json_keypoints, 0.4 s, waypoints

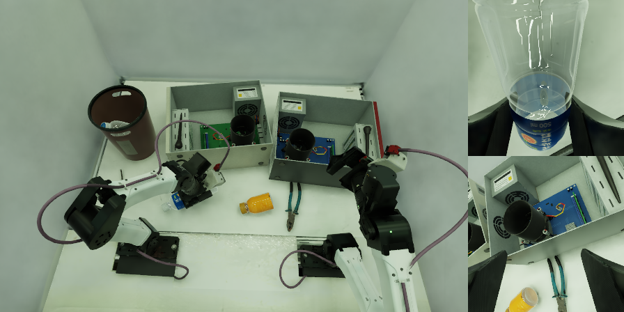R 209 -293 282, 92 -11 -38, -28 -86 -43, 88. L 181 193 32, 20 -9 -98, -85 -51 -13, 55. Camera -170 11 990, 48 3 -88, 6 -100 0
{"right": {"points": [99.4, -280.2, 328.4, 224.6, -246.4, 305.6, 194.2, -339.4, 258.8]}, "left": {"points": [156.9, 204.7, 149.1, 149.1, 174.5, 27.3, 213.0, 212.5, 36.8]}}

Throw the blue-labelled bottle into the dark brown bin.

{"right": {"points": [99.4, -280.2, 328.5, 224.6, -246.5, 305.8, 194.3, -339.4, 259.0]}, "left": {"points": [157.7, 203.9, 163.6, 157.6, 174.6, 42.9, 211.8, 208.0, 51.8]}}
